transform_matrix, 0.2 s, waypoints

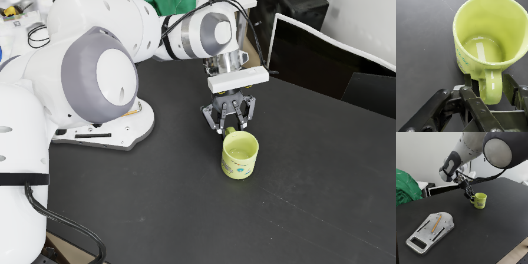R 616 -45 59, -43 -39 -81, -68 73 1, 43. Camera 71 -215 876, 52 25 -82, 44 -90 0
matrix: -0.591 -0.685 -0.426 0.616 -0.561 0.729 -0.393 -0.045 0.580 0.007 -0.815 0.059; gripper: 0.043

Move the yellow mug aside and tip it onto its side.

matrix: -0.586 -0.699 -0.411 0.613 -0.574 0.716 -0.398 -0.043 0.572 0.003 -0.820 0.058; gripper: 0.044
